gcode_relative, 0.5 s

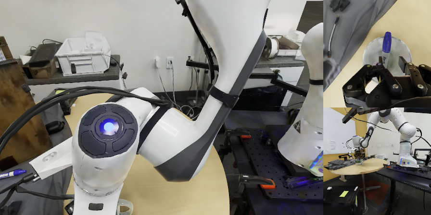R 618 193 97, 29 -28 -91, -64 -77 3, 42. Camera 452 472 568, 2 -82 -57, -100 -2 0

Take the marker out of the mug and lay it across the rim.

G91 G1 X4.6 Y-4.2 Z-14.7 A-0.2 B0.1 C0.1 S43.2
